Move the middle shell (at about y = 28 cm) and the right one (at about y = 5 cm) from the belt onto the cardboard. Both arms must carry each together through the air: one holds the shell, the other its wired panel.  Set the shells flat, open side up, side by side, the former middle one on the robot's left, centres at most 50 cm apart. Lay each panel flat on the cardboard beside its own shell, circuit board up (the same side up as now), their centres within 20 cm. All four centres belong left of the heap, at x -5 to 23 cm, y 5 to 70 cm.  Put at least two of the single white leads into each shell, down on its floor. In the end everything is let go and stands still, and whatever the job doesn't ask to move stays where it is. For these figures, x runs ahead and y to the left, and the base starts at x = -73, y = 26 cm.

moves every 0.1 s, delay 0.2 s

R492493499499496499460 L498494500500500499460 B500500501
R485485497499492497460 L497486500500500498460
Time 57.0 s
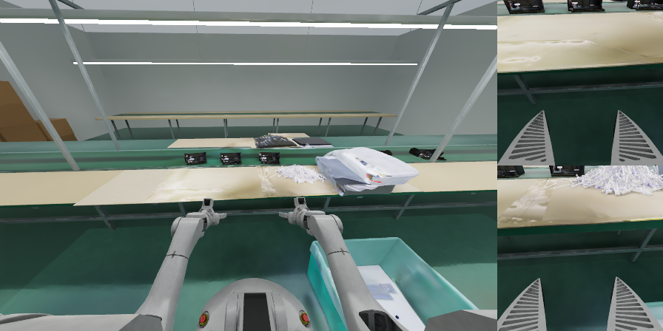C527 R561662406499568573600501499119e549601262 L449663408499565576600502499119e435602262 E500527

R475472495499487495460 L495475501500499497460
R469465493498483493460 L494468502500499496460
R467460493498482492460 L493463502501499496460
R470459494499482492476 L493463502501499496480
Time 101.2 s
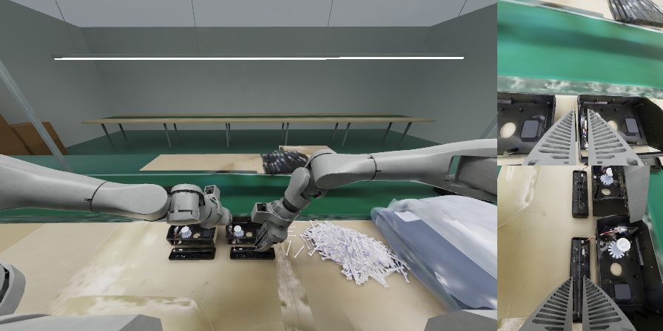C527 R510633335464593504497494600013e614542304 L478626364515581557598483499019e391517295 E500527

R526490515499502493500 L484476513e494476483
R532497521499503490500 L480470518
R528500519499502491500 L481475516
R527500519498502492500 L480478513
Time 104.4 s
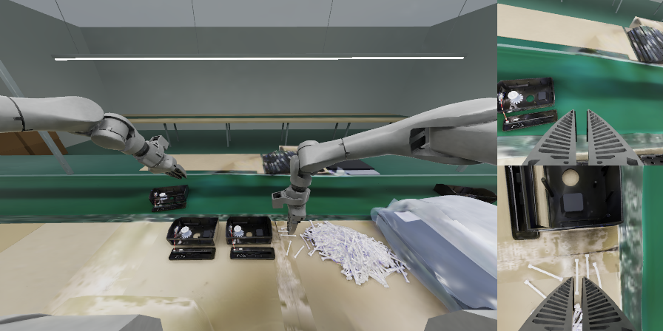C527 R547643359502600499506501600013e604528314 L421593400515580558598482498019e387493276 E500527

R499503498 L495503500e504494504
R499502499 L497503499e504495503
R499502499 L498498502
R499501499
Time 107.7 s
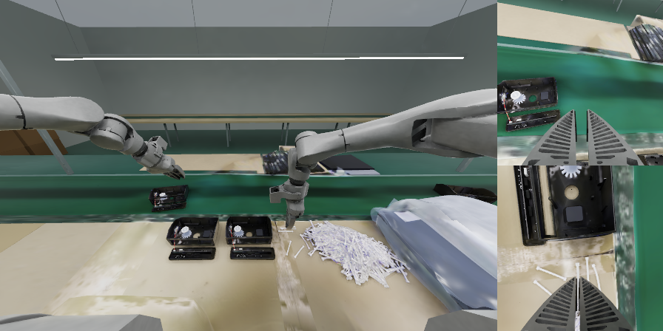C527 R543633359502600500507500600003e602524315 L419594400515581557599483498019e389492277 E500527

R495491504
hold
hold
hold
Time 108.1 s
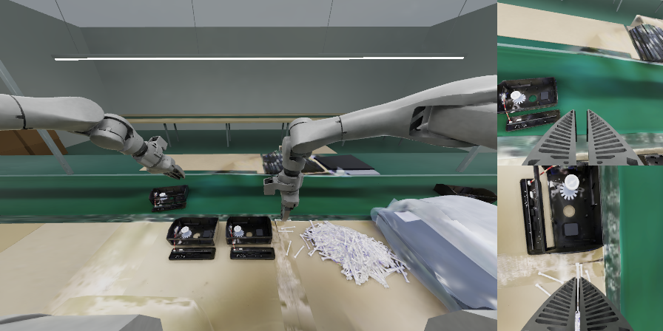C527 R538626361503600504506496600003e599520316 L419594400515581557599483498019e389492277 E500527

hold
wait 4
R490501502502500500498
R480501503504499500498
R470502502505497500498
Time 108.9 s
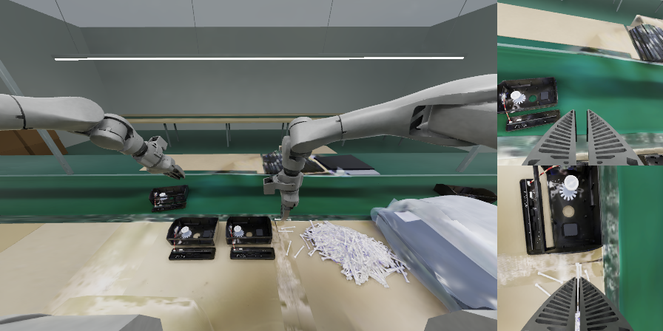C527 R537625362503600505506495600003e598520317 L419594400515581557599483498019e389492277 E500527

R465503502506497500498e477503511
R468503501506497500498e477499510
R468503505506497500498
R465503507507498500498
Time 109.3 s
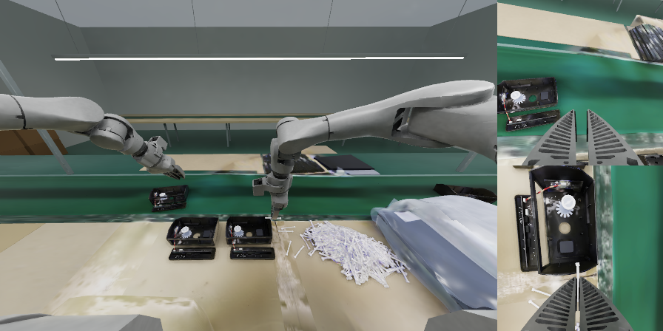C527 R526625363503599513503487599003e592522320 L419594400515581557599483498019e389492277 E500527

R477505501504499500498
R487511498501499499498e486496504
R487513502501499500498e486491503
R483516510503498501498
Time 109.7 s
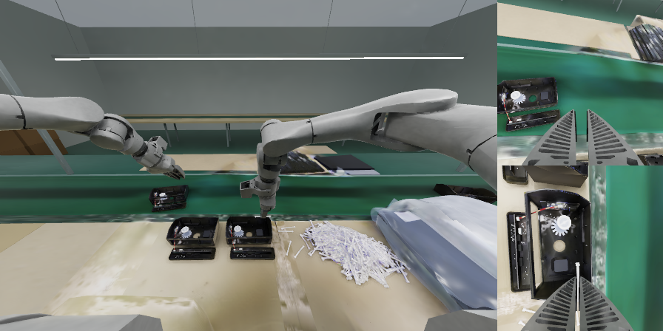C527 R517627365503598521501479598003e583525323 L419594400515581557599483498019e389492277 E500527

R488522509
R493519504
R495517503e494496501
R496517504e494494501
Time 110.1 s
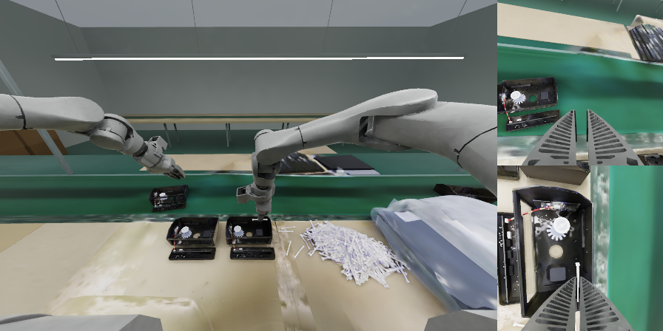C527 R513633368503597523499477597003e579524324 L419594400515581557599483498019e389492277 E500527

R493511507
R495510505
R497510503
R497509502e497497501
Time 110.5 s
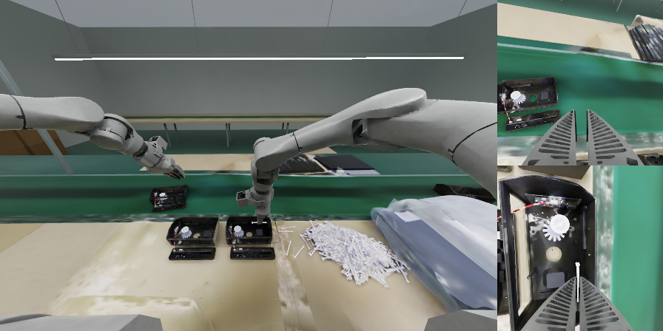C527 R513639369503597523499477597003e577524325 L419594400515581557599483498019e389492277 E500527

R497508501e496495501
R494503503
R495504503
R497505502
